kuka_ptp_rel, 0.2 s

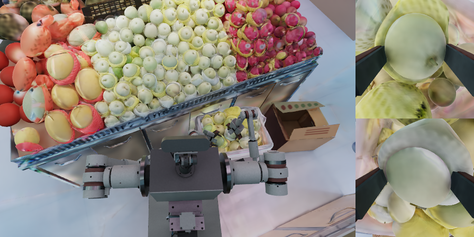R joints 113 -74 -94 -99 18 119 -117, 390 -363 803, 4 -2 -100, 83 56 2, 72. L joints -98 -113 156 -73 -10 57 65, 356 -266 776, 9 -65 -75, -74 46 -49, 70. Camera -199 24 2222, 46 0 -89, -3 -100 -2

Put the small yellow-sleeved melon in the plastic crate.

R: PTP_REL {A1 -0.41, A2 -0.01, A3 -0.17, A4 0.74, A5 -0.13, A6 -1.15, A7 -0.08}
R: GRIP(49.6)
L: PTP_REL {A1 -0.04, A2 -0.38, A3 -0.12, A4 1.43, A5 -0.02, A6 -1.04, A7 0.28}
L: GRIP(49.5)
